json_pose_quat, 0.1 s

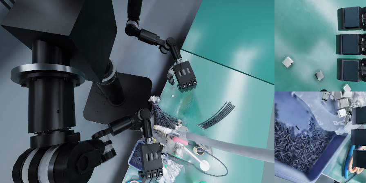R 369 -453 51, -17 -10 -98, 33 93 -15, 64, tips -112 -58 135, -122 -129 137, -99 -149 137, -74 -168 130. L 463 57 68, 0 12 -99, 92 -38 -5, 23, tips -112 69 128, -96 96 125, -73 116 125, -50 133 117. Base. Camera 254 -320 920, -6 31 -95, 98 19 0
{"right": {"position": [0.369, -0.453, 0.051], "rotation": [0.078, -0.173, -0.980, 0.063], "gripper": 0.064, "thumb": [-0.112, -0.058, 0.135], "index": [-0.122, -0.129, 0.137], "middle": [-0.099, -0.149, 0.137], "ring": [-0.074, -0.168, 0.130]}, "left": {"position": [0.463, 0.057, 0.068], "rotation": [0.051, -0.830, -0.555, -0.035], "gripper": 0.023, "thumb": [-0.112, 0.069, 0.128], "index": [-0.096, 0.096, 0.125], "middle": [-0.073, 0.116, 0.125], "ring": [-0.050, 0.133, 0.117]}, "base": [0.000, 0.000, 0.000]}

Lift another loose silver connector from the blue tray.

{"right": {"position": [0.373, -0.473, 0.061], "rotation": [0.107, -0.130, -0.974, 0.153], "gripper": 0.100, "thumb": [-0.113, -0.049, 0.140], "index": [-0.143, -0.153, 0.136], "middle": [-0.119, -0.175, 0.136], "ring": [-0.093, -0.193, 0.129]}, "left": {"gripper": 0.022, "index": [-0.095, 0.096, 0.125]}}
